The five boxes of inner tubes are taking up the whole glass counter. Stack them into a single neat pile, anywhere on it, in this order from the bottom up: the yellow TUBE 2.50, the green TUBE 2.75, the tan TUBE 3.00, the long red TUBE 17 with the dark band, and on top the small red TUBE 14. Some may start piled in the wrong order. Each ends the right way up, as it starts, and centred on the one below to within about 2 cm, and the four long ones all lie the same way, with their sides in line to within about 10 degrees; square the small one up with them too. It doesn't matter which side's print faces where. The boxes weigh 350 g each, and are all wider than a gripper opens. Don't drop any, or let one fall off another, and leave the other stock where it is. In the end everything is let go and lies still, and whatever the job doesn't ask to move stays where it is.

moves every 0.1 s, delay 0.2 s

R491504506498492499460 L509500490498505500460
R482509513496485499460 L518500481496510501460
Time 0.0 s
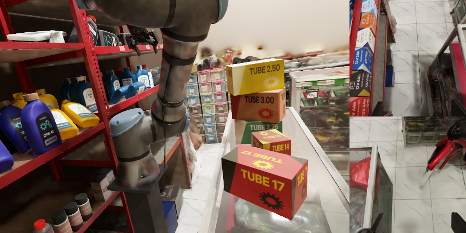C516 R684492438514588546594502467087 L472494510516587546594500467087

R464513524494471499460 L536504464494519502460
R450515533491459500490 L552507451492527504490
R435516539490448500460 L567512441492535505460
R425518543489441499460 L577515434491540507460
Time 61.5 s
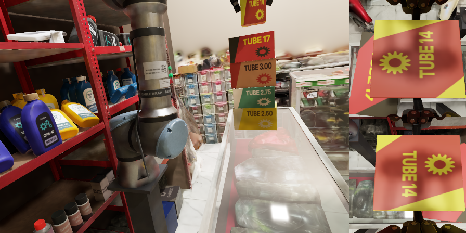C516 R600465482470595511535500594000 L574465492529595489466500406000

R505521538500506501500 L513521542499506498500
R503522525501504501500 L509522526500504499500
R500520514 L507520514
R499518508 L505518507
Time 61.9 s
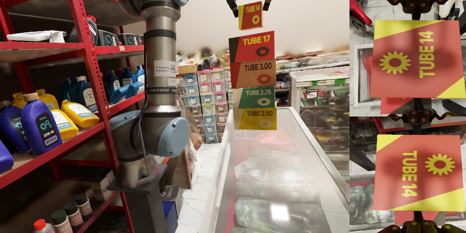C516 R602468495471595513541500591000 L577469505529595486459499409000

R499513503 L502513504
R500507500 L501508502
R504503497 L495503502
R509501495 L491500504
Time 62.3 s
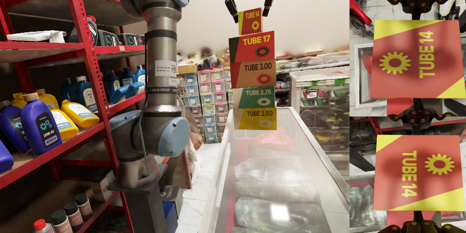C516 R602473496471595513542500591000 L578473508528595486458499409000

R514499492 L486499506
R518499491 L483499508
R514499493 L486499506
R510499494 L490498504
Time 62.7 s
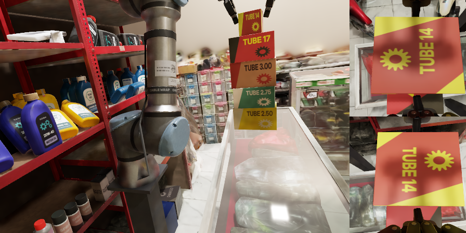C516 R605473495471595514542500591000 L576474509529595486458500409000

R506499496 L494498502
R503499497 L497498501
R502499498 L498498500
R501499498
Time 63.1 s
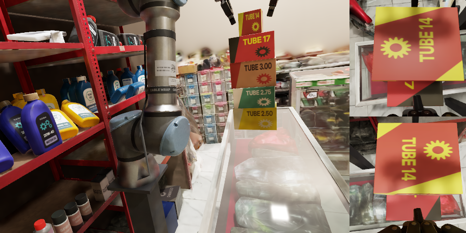C516 R607473495471595514542500591000 L574474510529595486458500409000

hold
hold
hold
hold
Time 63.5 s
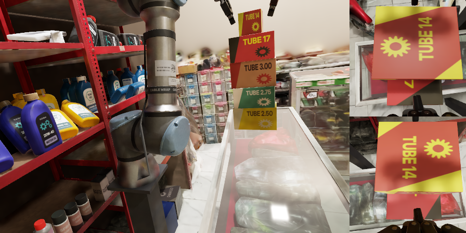C516 R607473494470595514542500591000 L573473510529595486458500409000

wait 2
R508497497500500500540 L492498504500500500540
R517494493500500500540 L483495508500500500540
R530489487500500500540 L470490514500500500540
R540485482500500500540 L460485519500500499540
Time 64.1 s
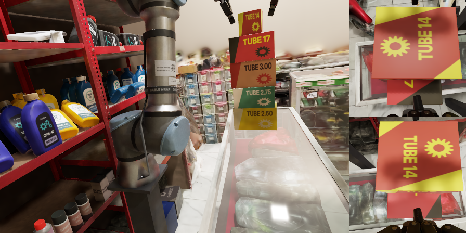C516 R608473494470595514542500591000 L572473510529595486458500409000

R539485482500500500540 L461485518500500499540
R535486483500500500540 L465486517500500500540
R525490488500500500540 L475490511500500500540
R515493493500500500540 L484493507500500500540
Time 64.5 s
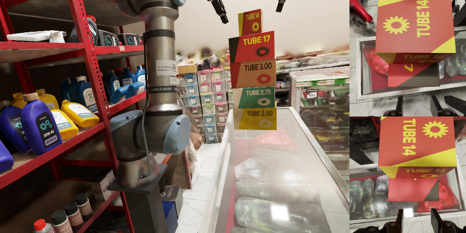C516 R617470490471595513542500591040 L564470514529595486458500409040

R508496496500500500536 L491496504500500500540
R504497498500500500522 L496498502500500500531
R502498499500500500509 L498499501500500500516
R501498500500500500507 L499499501500500500508
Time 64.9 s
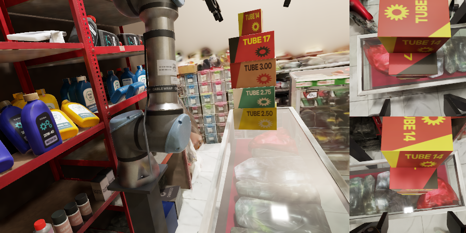C516 R620469488471595513542500591080 L560468516529595486458500409079

L500500501500500500505
hold
hold
hold
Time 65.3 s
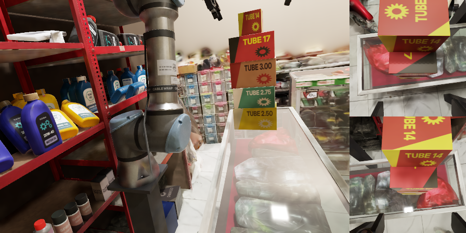C516 R621468488471595513542500591087 L560468516529595486458500409087

hold
hold
hold
hold
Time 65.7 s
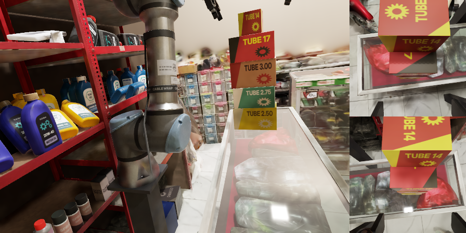C516 R621468488471595513542500591087 L560468516529595486458500409087

hold
hold
hold
hold
